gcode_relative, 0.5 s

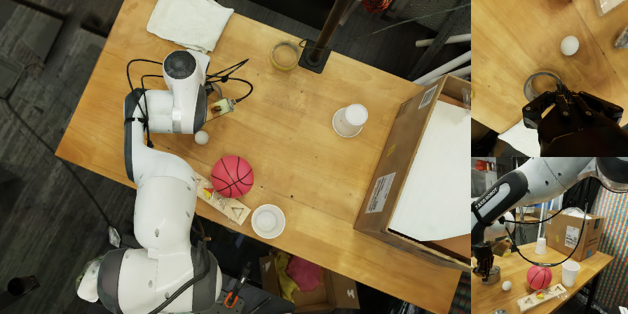R 622 228 40, 0 0 -100, -73 68 1, 8. Camera 368 -11 1361, 12 5 -99, 39 -92 0

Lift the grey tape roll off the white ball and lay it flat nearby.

G91 G1 X0.4 Y-0.5 Z0.3 A0.0 B0.0 C0.0 S0.2
